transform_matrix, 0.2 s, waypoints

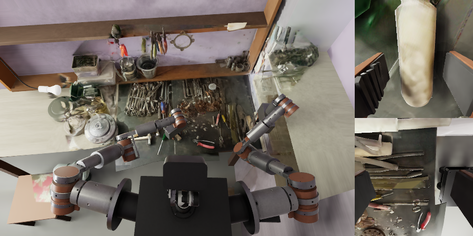R 461 -447 184, 1 1 -100, -100 0 -1, 72. L 470 41 25, 0 0 -100, 66 -75 0, 51. Camera -149 17 1300, 51 1 -86, 3 -100 0
right matrix: -0.004 -1.000 0.008 0.461 -1.000 0.004 0.013 -0.447 -0.013 -0.008 -1.000 0.184; gripper: 0.072
left matrix: 0.754 0.657 -0.001 0.470 0.657 -0.754 -0.002 0.041 -0.002 0.001 -1.000 0.025; gripper: 0.051

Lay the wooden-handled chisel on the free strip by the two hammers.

right matrix: -0.004 -1.000 0.008 0.461 -1.000 0.004 0.013 -0.449 -0.013 -0.008 -1.000 0.182
left matrix: 0.749 0.663 -0.008 0.470 0.663 -0.749 -0.006 0.041 -0.010 -0.001 -1.000 0.023; gripper: 0.050
